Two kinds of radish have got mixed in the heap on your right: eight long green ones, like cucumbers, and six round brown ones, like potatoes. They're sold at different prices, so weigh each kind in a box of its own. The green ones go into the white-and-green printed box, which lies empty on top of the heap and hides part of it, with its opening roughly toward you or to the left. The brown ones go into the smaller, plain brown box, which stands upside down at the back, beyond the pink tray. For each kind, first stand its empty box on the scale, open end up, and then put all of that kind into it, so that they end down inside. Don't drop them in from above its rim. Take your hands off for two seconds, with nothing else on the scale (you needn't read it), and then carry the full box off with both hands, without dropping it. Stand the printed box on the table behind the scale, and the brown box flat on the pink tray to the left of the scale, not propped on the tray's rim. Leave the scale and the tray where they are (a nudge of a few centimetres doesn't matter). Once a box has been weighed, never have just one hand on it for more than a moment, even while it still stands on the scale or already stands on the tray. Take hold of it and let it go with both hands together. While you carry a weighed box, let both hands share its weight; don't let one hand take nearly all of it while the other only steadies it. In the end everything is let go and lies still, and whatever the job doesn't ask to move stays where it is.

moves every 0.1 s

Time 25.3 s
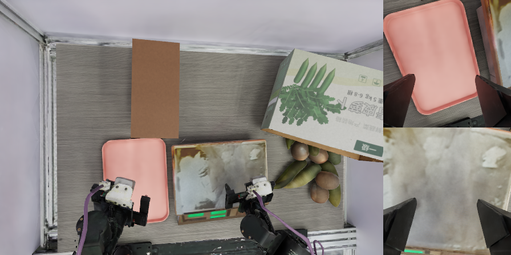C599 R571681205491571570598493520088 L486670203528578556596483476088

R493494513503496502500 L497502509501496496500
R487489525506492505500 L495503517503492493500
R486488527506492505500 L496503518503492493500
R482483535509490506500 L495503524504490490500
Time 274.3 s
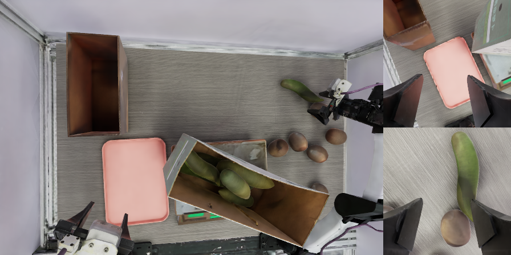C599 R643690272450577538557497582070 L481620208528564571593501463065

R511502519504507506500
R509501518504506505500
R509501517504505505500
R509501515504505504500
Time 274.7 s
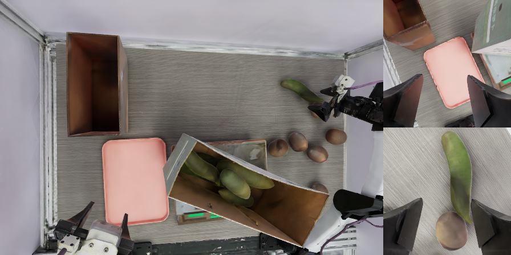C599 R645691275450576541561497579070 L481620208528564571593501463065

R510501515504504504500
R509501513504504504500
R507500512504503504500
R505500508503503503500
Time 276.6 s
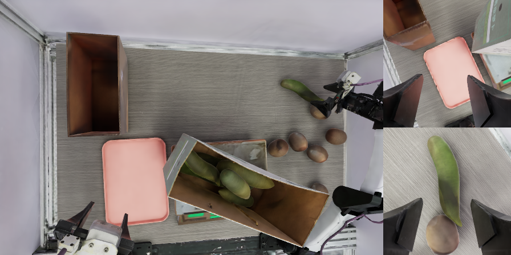C599 R648691280449572547564496577070 L481620208528564571593501463065

R499502498
R499502498
R500502498
R500502498
R500502498
R500502498
R500502499
R500502499
R495513505
R490524511
R490533514
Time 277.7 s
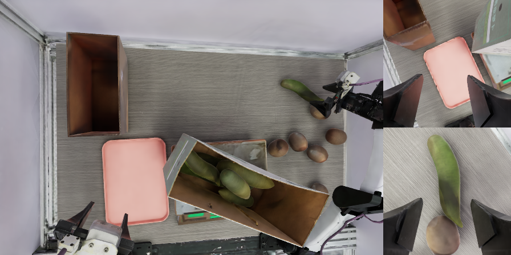C599 R648693280448572546565497576070 L481620208528564571593501463065

R489537516
R490535516
R491529516
R494523516502501498500
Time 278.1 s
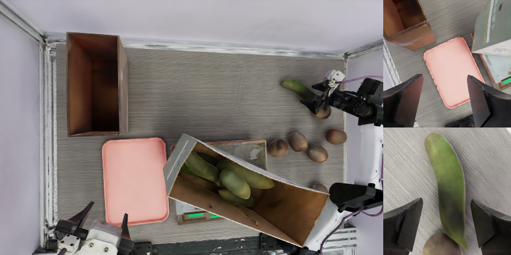C599 R645703282447572545564499577070 L481620208528564571593501463065

R496520515502501498500
R496518512
R496516511
R496511510502500498500
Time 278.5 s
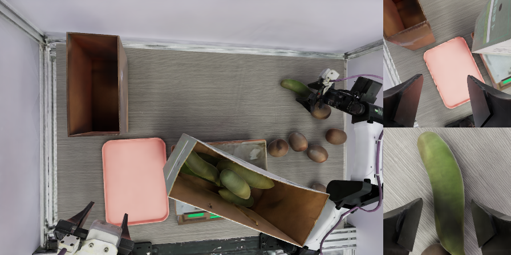C599 R645708284447572545565499576070 L481620208528564571593501463065

R496509509502500498500
R497508508502500498491
R497506507501500498491
R497505506501500498494
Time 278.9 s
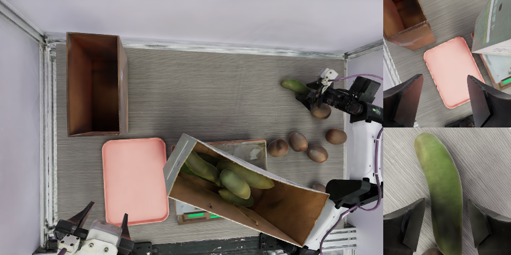C599 R645709285448572546565499576061 L481620208528564571593501463065

R497504505
R497502505
R497500506
R497500506502500498491
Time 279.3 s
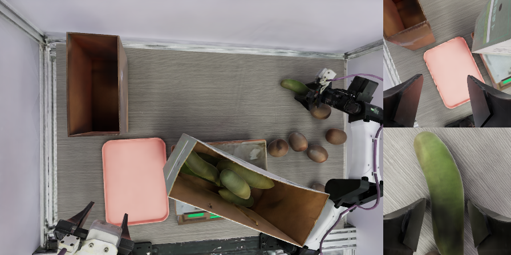C599 R644710285448572545564499577060 L481620208528564571593501463065

R498499505502500499491
R501499504501501499493
R503499502
R503500500
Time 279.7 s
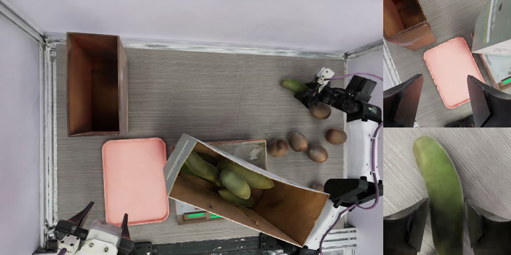C599 R643711286449573546565497576053 L481620208528564571593501463065

R502498500
R501497500501500500460
R501497500501500500460
R501497501501500500460
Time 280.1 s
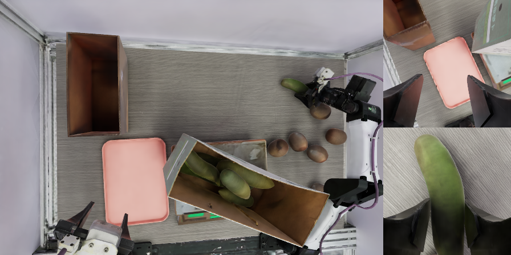C599 R643711286449573546565498576045 L481620208528564571593501463065

R501497500501500500460
R501497500501500500460
R501490499
R501482498
R501467494
R501451489
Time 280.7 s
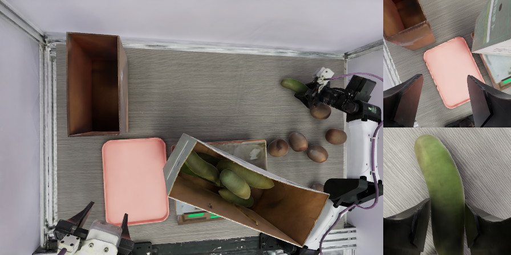C599 R643711285449573545565499576045 L481620208528564571593501463065

R501437483
R500424480
R500428485505499499490
R500430488506499499490
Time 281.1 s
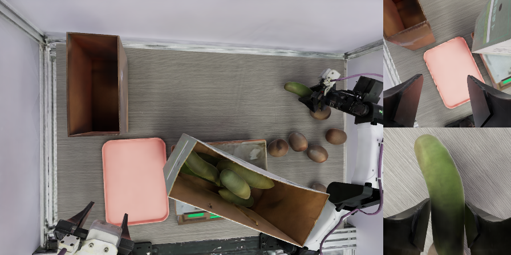C599 R642701281448575542565502576045 L481620208528564571593501463065

R502438490507499499490
R502453491505499500490
R502462492504499500490
R502467495505499500490
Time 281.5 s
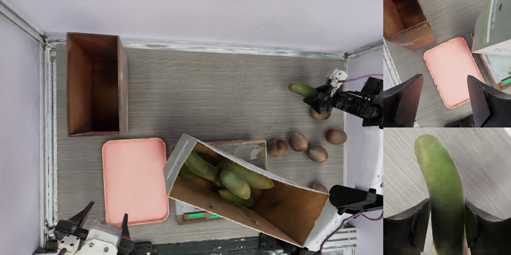C599 R642696279449575542565502576045 L481620208528564571593501463065

R502467497506499499490
R503467499506499499490
R503467499506499499490
R502469499506499499490
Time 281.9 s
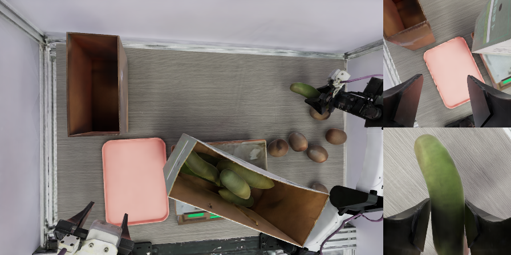C599 R643693279449574543565501576045 L481620208528564571593501463065

R502476500505499500490
R500485500504499500490
R498497501
R497507500
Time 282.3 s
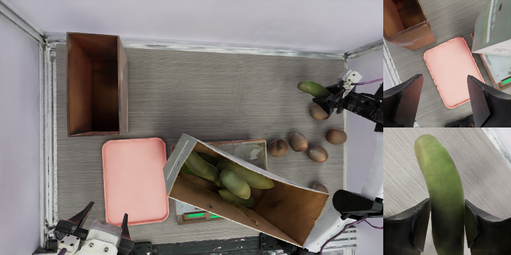C599 R644685279450573547565495576045 L481620208528564571593501463065

R497511501
R497511500
R497511501
R498511501
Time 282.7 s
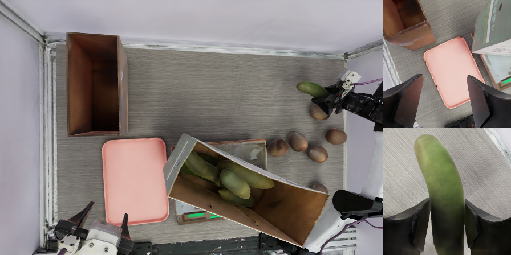C599 R643686279449572547565496576045 L481620208528564571593501463065

R499508501
R499506501
R499506500
R499505500
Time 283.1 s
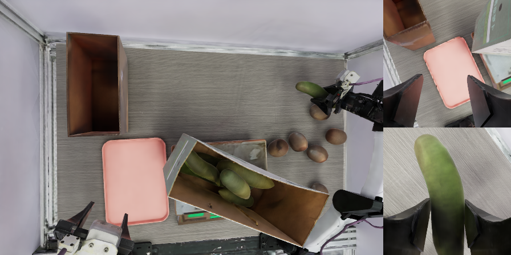C599 R643687279449572547564496576045 L481620208528564571593501463065

R500503500
R500503500
R500503500
R500503500
R500503500
R500503500
R493491494498499502490
R485479487498499503490
R474460478498498505490
R465441470499497506490
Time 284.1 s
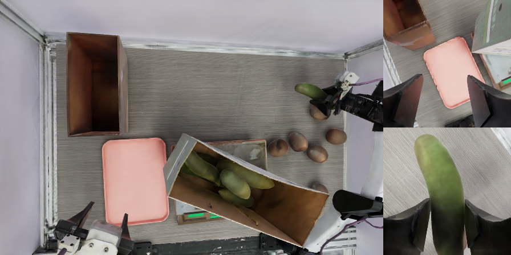C599 R642686277447573544564500577045 L481620208528564571593501463065

R468441473500497505490
R462427470503497505490
R460424467503497506490
R470440472502498505490
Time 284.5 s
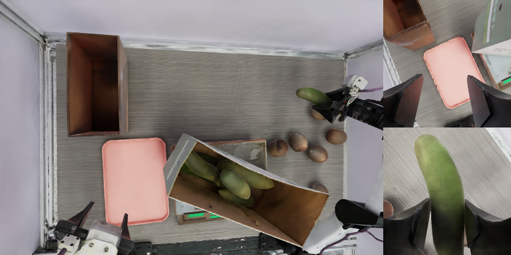C599 R633671271443570543562501579045 L481620208528564571593501463065

R466438468502498505490
R464436465502498506490
R459429459503498506490
R465438465503498505490
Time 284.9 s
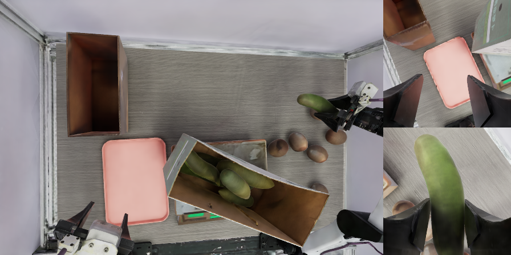C599 R625658264440567543560503580045 L481620208528564571593501463065

R464435462504498505490
R463437460503498506490
R461434456503499506490
R468444464504499505490
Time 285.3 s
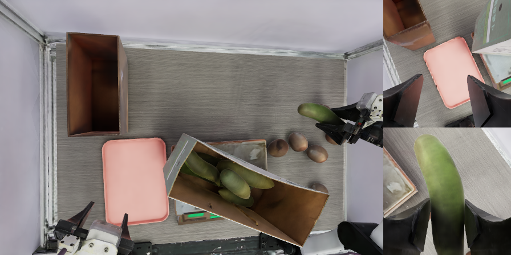C599 R616645256436564543558504581045 L481620208528564571593501463065

R465438458506499506490
R465436455507499506490
R460436449506499507490
R468452459504499506490
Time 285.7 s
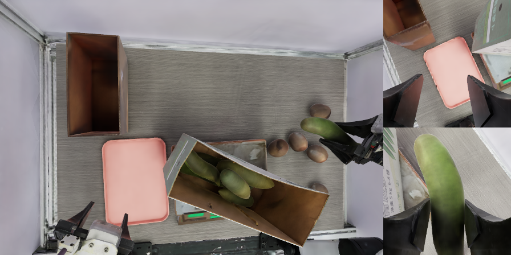C599 R606629245433558546556500583045 L481620208528564571593501463065

R466454457503499506490
R467458456502499506490
R461457451502499505490
R461459450503499504490
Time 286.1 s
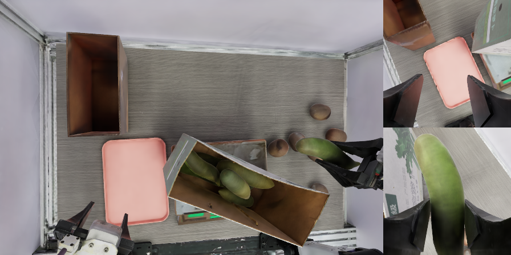C599 R594619234427554543552502585045 L481620208528564571593501463065

R466460451504500503490
R474464456505501502490
R475475462503502500490
R473484467501501498490
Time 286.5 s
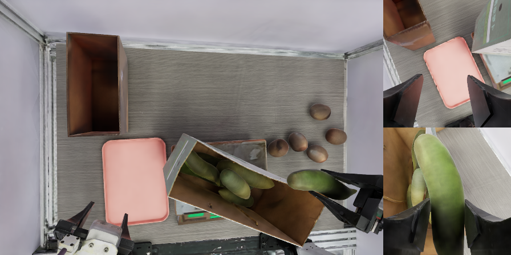C599 R583609220423550541547501588045 L481620208528564571593501463065

R473490471499501498490
R472496475499501496490
R471498478500501496490
R470498480501501496490
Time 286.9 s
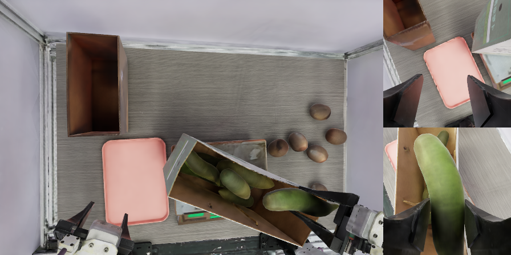C599 R571610211423554533541503591045 L481620208528564571593501463065

R470505489501502496490
R471512501502504496490
R471518511503505496490
R472520518504506496490
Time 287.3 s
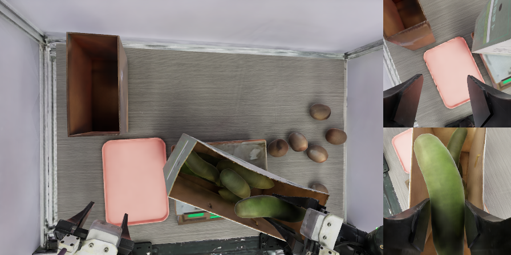C599 R561618208425561526537506593045 L481620208528564571593501463065

R472517521506506497490
R472517522507506498490
R472522523506505498490
R472528524504505497490
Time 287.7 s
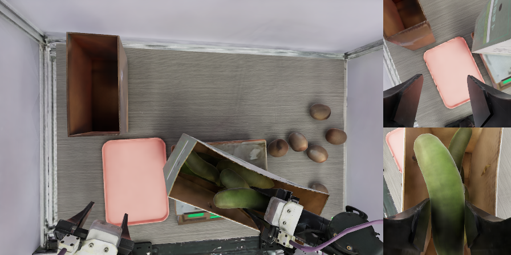C599 R553627210428565525537505593045 L481620208528564571593501463065

R473528524504505497490
R479519522505505498490
R481518519504505498490
R484515516504505499490
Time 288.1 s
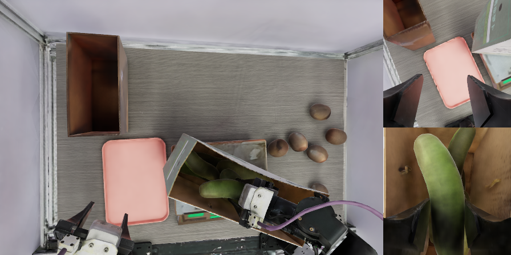C599 R547636212431568524537505593045 L481620208528564571593501463065

R485514515504504499490
R486514514503504498490
R489509513504504499490
R491508512504504499490
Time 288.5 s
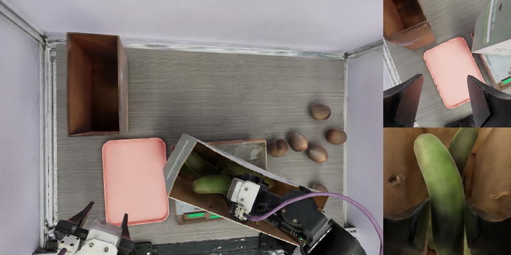C599 R544641214432570524537505593045 L481620208528564571593501463065

R493506510504504499490
R493506509503504499490
R493506509503504499490
R493508509502504498490
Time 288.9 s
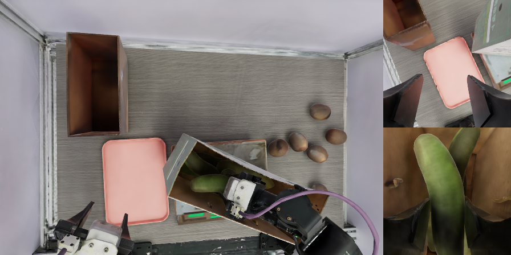C599 R543642214432570523537505593045 L481620208528564571593501463065

R493510509502504498490
R494508509503504498490
R495504508503503499514
R496501508504504500509
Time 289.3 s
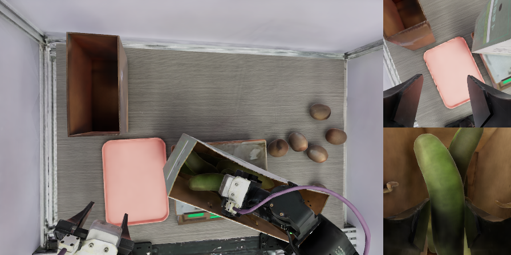C599 R543645214433571522537505593050 L481620208528564571593501463065

R496499508504504500509
R497501507503504499500
R499503505502504498500
R500503504501503498500
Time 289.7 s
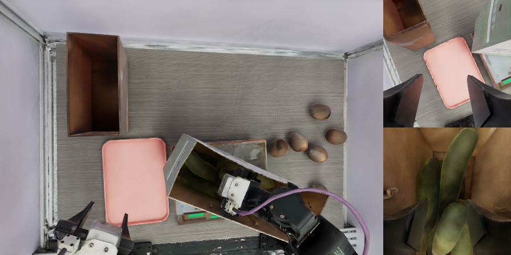C599 R541644215433570525538503592055 L481620208528564571593501463065

R501503503501502498500
R502503503
R501503502
R500503501
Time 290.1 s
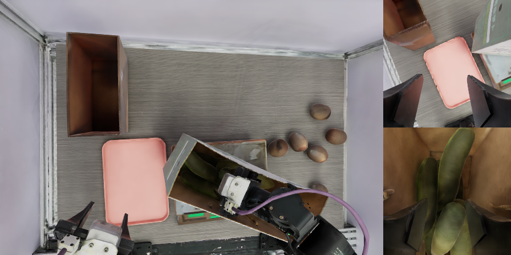C599 R542644216434570527540502592055 L481620208528564571593501463065

R500503500
R500502500
R500502499
hold
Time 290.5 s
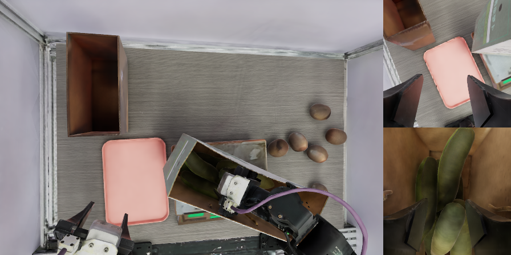C599 R542645216434570527540502592055 L481620208528564571593501463065

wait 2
R506489495499499502500
R512476490499499503500
R519464486500499505485
R524451483501499507485
R528443482502498509489
